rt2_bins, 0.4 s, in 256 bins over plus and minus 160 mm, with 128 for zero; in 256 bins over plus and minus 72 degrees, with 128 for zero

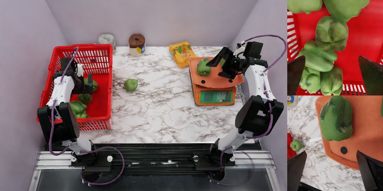R 423 -335 211, 67 33 -67, -18 -79 -58, 98. L 328 383 120, 39 7 -92, 11 -99 -3, 100. Camera -159 45 959, 49 0 -87, 0 -100 0

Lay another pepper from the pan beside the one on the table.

0 159 143 142 105 135 131 18 128 128 128 128 128 128 7
